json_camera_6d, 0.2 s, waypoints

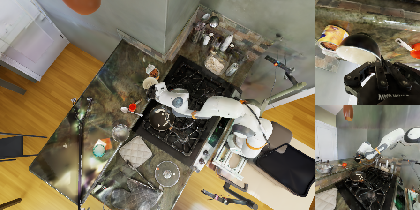R -78 -104 1335, -57 -26 78, -49 87 -6, 6. Camera 1540, 0 -22 -97
{"arm": {"position": [-0.078, -0.104, 1.335], "rotation": [0.661, 0.412, 0.627, -0.486, 0.872, -0.061], "gripper": 0.006}}

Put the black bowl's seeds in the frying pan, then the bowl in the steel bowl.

{"arm": {"position": [-0.073, -0.103, 1.332], "rotation": [0.670, 0.405, 0.622, -0.479, 0.876, -0.054], "gripper": 0.000}}
